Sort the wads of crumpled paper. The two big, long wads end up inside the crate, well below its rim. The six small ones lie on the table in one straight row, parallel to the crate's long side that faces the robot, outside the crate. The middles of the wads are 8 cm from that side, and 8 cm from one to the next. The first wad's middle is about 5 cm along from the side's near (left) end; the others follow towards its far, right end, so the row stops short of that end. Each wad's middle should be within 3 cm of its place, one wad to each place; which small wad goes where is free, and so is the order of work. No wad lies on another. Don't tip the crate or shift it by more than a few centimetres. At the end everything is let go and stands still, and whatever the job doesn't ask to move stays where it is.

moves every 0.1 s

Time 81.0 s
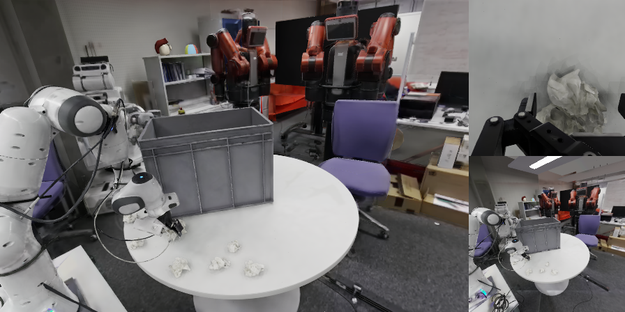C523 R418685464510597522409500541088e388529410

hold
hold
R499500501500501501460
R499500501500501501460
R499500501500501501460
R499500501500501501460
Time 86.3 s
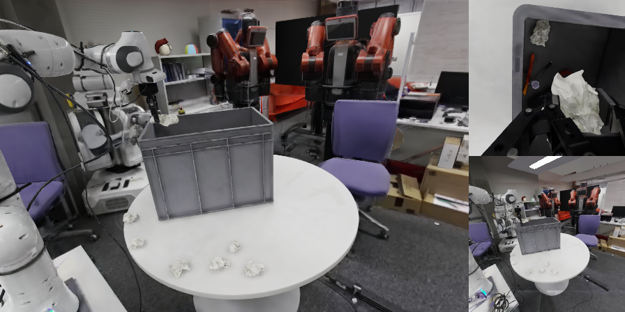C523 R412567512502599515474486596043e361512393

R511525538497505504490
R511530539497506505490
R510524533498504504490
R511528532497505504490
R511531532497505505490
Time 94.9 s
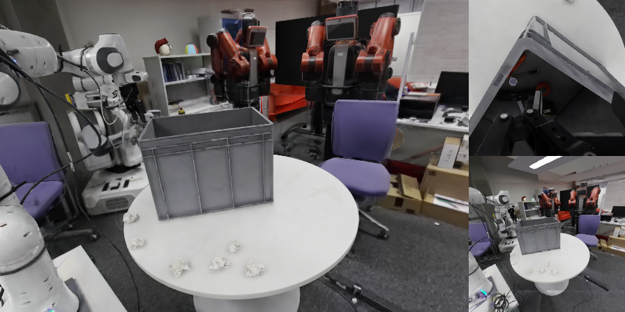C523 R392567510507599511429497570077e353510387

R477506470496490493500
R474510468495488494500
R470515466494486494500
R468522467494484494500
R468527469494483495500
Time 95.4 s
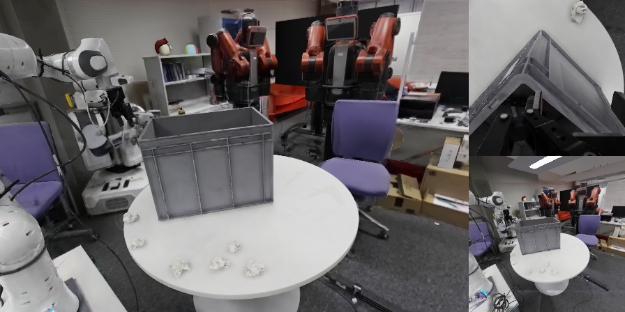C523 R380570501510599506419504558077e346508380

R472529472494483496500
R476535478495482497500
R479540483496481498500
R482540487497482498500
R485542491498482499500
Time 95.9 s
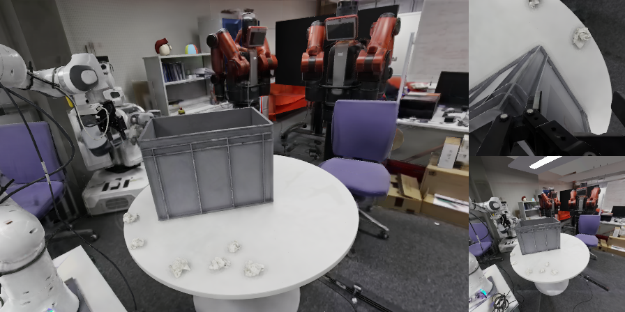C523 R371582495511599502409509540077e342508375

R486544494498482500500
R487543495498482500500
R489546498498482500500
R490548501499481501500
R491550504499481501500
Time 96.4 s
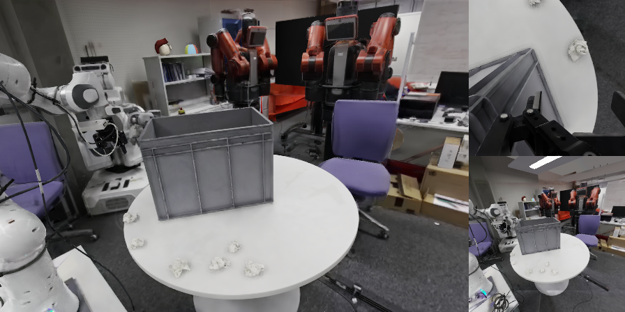C523 R366599493509600501402509517077e343508376

R492552505498481502500
R492552507498482502500
R493552508498482502500
R495537507499486501500
R495537507499486501500
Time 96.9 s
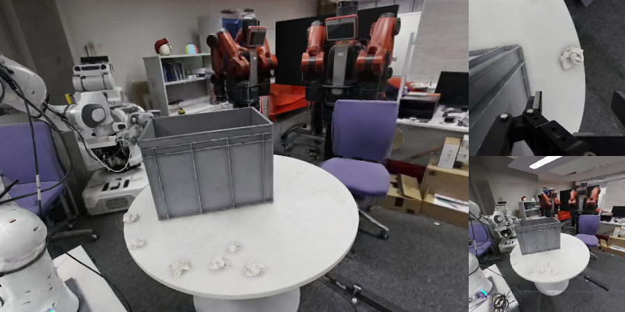C523 R364616495505600501400505497077e347509383

R496539508500485501500
R495545508500484501500
R496536506500487500500
R497539506499487500500
R497541507499486500500
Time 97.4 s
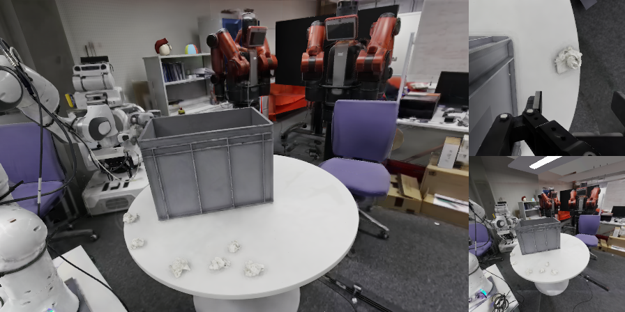C523 R362628496503600501401503484077e350510389

R496546508500484500500
R496537507500488500500
R496539506500488500500
R496541507500487500500
R496544507500487500500
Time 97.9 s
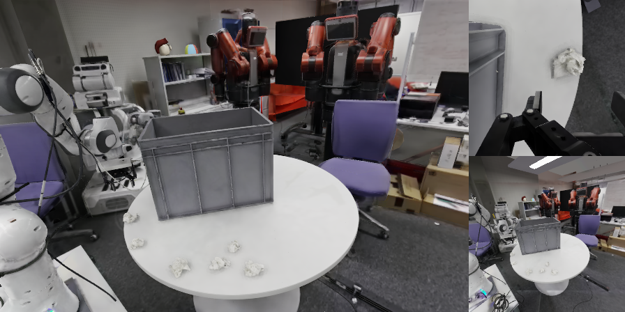C523 R361644498501600500405501469077e355513399

R496537506500489500500
R497534505500491500500
R499529505500492500500
R500526505500493499500
R501523506500494499500
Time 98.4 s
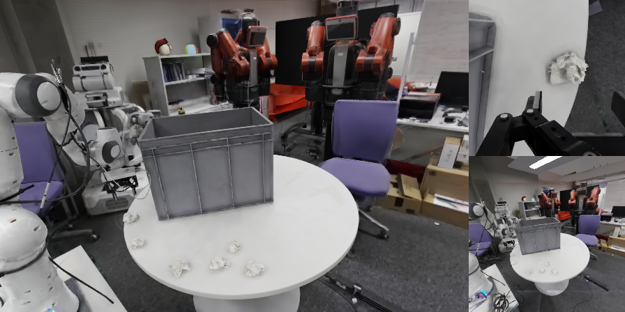C523 R360655498499600500408499461077e359516406

R501520506501495499500
R500516507501496499500
R500514507501496499500
R500513506500496499500
R500512506500496499500
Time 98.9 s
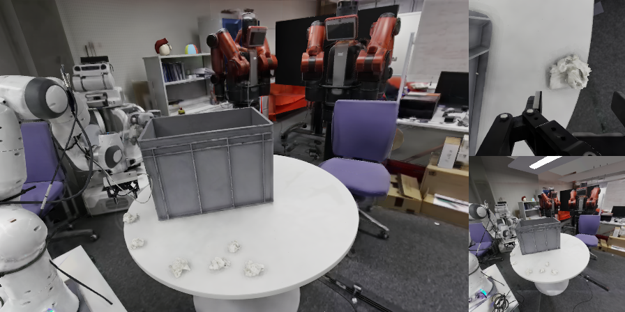C523 R360660498499600499409499459077e361518410

R500512507501496499500
R500510508501496499500
R501507507501497499500
R501505507501497499500
R501503507501497499500
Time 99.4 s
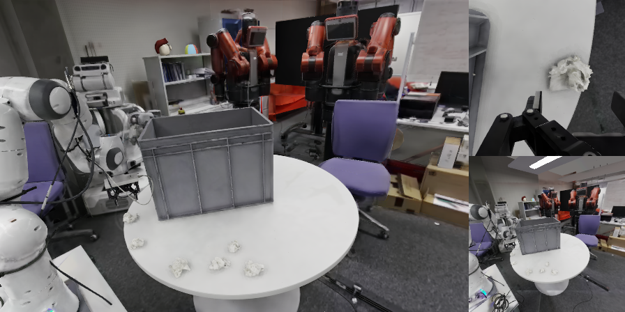C523 R360662498499600499409499458077e362519411

R501503507501497499500
R500503507500497499500
R500503505
R500503504
R500502502
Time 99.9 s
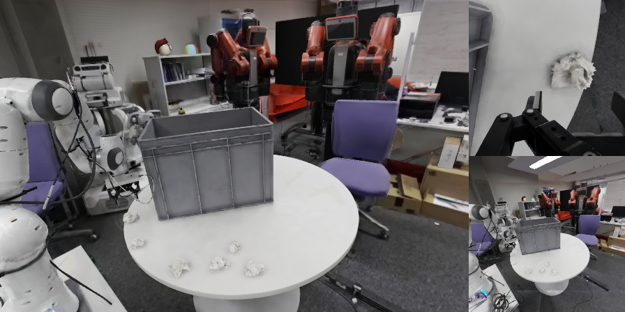C523 R360663500500600500410500456077e363520412

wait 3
R500498498
R500499498
R500499498
R500499498
R500499498
R500499498
R500499498
R500499498
R500499498
R500499498
R500499498
R500499498
R500499498
R500499498500505500510
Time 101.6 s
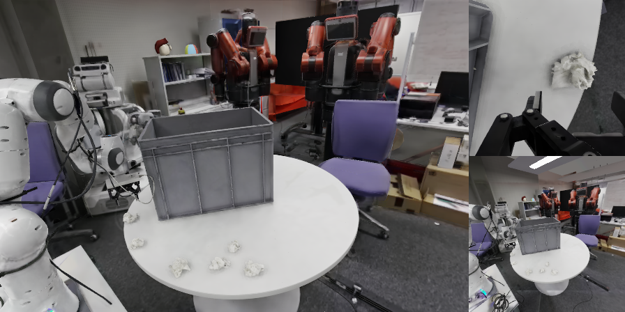C523 R360663500500600500410499456077e363521413

R500499499500509500510
R499499499500517500508
R498500498500523500500
R497500498501526500500
R496500498501528500500
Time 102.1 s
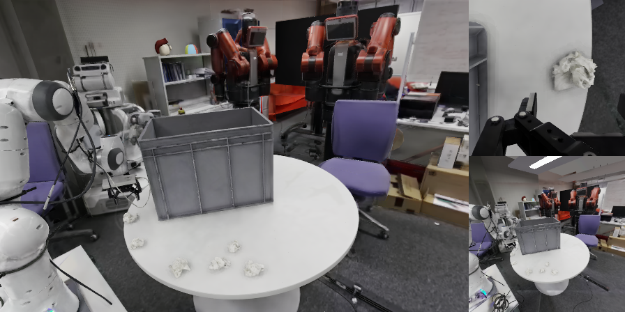C523 R360663500500600499403500475087e362521413

R496500499501529500500
R496500498501530500500
R496501498501530501500
R496501498501530501500
R496502498502530501500
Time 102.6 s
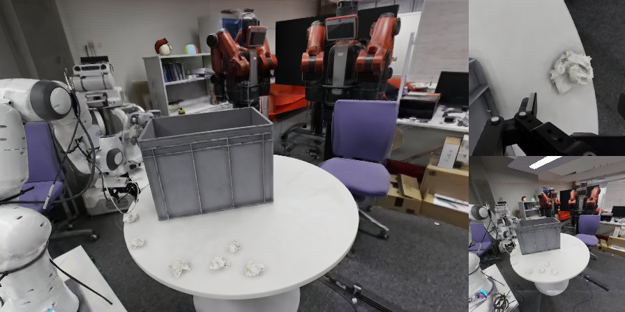C523 R359664500501600499400501507087e360521414

R496502498502530501500
R495502498502529501500
R495503499502529501500
R496503499502530501500
R496504500503530501500
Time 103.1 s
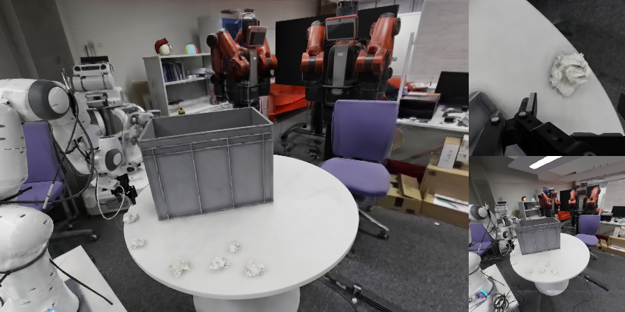C523 R359665499501600498410502543087e358521414

R496505500503530501500
R496506500503530501500
R496520499502525501500
R496532500502519501500
R496534501502513501500
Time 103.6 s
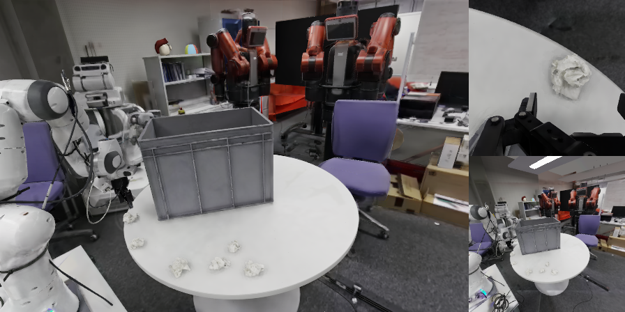C523 R358668498501600498426502567087e357522416

R497538502502509501500
R498536503502506501500
R499533504502504501500
R500529506502503500500
R500525507502502500500
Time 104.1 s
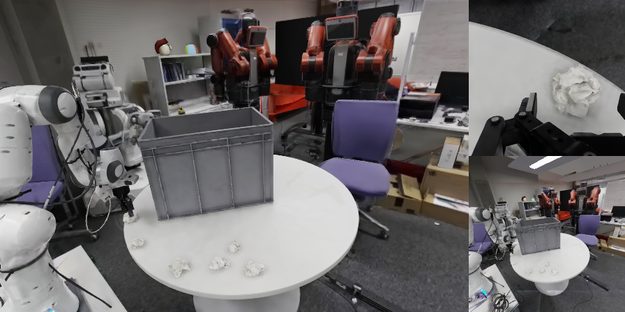C523 R357678497500600498429501571087e358526422

R500521508
R499519509
R500518509502502500500
R500518508502502500500
R500519508502502500500
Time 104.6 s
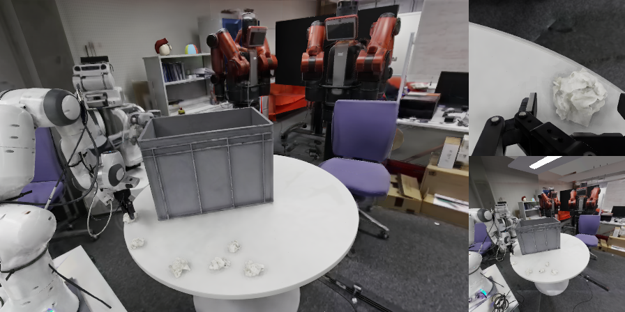C523 R357681497500600498429502571087e358528425

R499516508502502500500
R499513508502502500500
R499511508503502500500
R500509507503502500500
R500509507502502500500
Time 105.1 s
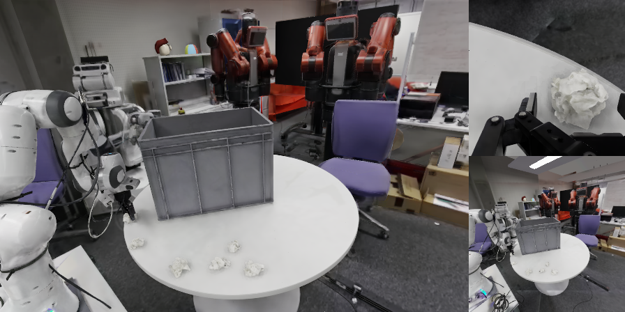C523 R357683498500600499430501571087e358529426

R500508505
R500506504
R500503503
hold
hold
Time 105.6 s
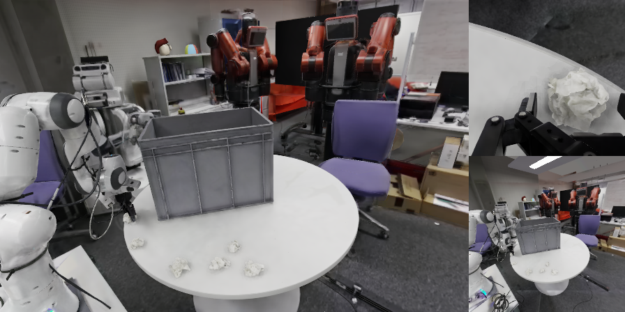C523 R357686499500600500431500572087e358531428

R500498499
R500498499
R500498499
R500498499
R500498499
R500498498
R500498498
R500498498
R500498498
R500498499
R500498498
R500498498
R500499498
R500499498
R500500497
R500500497
R500500498500500500460
R500500498500500500460
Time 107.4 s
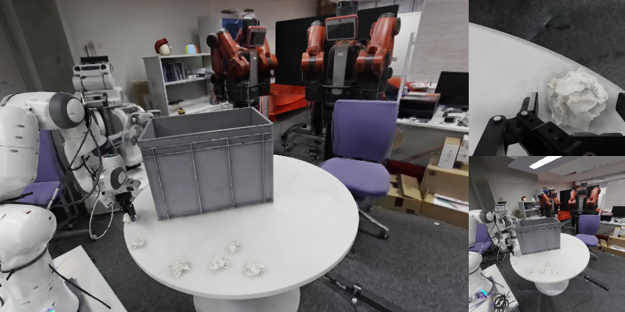C523 R357685499500600500431500572085e358531428

R500500499500500500460
R500500500500500500460
R500500501500500500460
R500500501500500500460
R500500500500500500460
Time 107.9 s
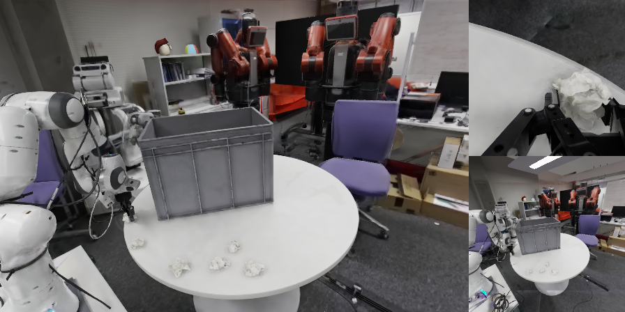C523 R357685499500600500431500572044e358531427

R500501500500500500460
R500501500500500500460
R500501500500500500460
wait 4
R499487500501499500490
R499474499502498501490
R495453493506494501490
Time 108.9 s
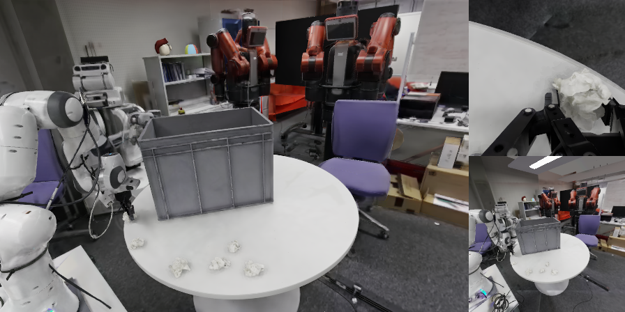C523 R357683499501600501430499572044e358529425

R490435486510489502490
R499434475513483500490
R510440467514479498490
R525456462512478496490
R535470461510479494490
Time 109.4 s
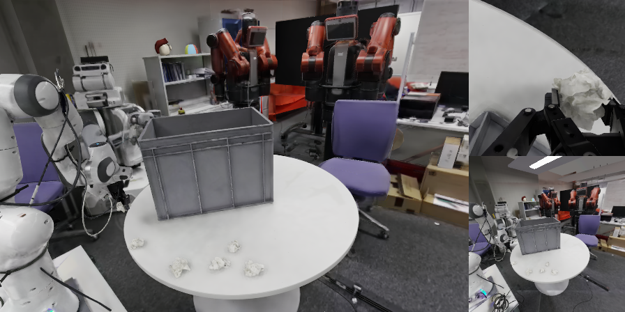C523 R359664492501599515416493554044e357517407

R534481468507482494490
R535487472506483493490
R536490476505482493490
R538491478505482492490
R542492478504482491490
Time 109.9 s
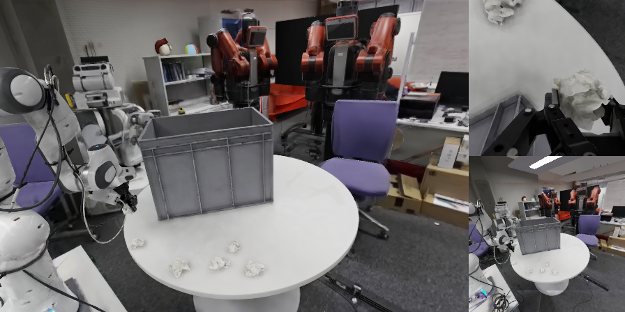C523 R372660481505598520406498535044e357512397

R545493478503482491490
R546494478503482491490
R547496479503481491490
R547497480502481491490
R546499481502481491490
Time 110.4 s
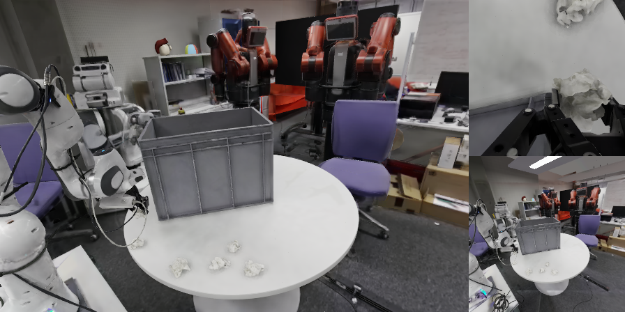C523 R388660472511597523401508514044e360512393

R546503484501480493490
R546508487500479495490
R543511490499480496490
R536523501498482502490
R530534512497483507490
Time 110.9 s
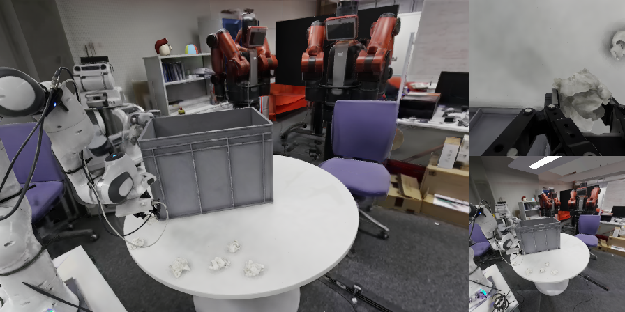C523 R402663464512597521401514491044e367513392

R523540522497485510490
R516532524498490509490
R510531524499493508490
R507528520500495506490
R507526516500496504490
